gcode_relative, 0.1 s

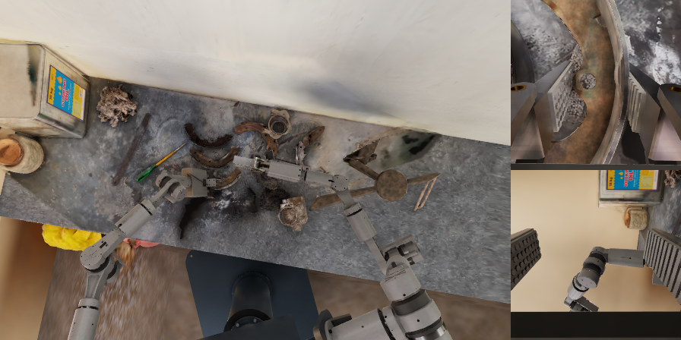R 474 -95 351, 45 89 0, 1 0 -100, 78. L 447 4 44, -9 -40 -91, -98 21 0, 35. Camera 318 -123 1488, 10 -2 -99, -26 -97 -1

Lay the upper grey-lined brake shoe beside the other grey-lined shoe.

T1 G91 G1 X0.0 Y0.0 Z0.0 A0.0 B0.0 C0.0 S80.6
T2 G91 G1 X0.5 Y0.0 Z-4.6 A0.0 B0.0 C0.0 S0.0
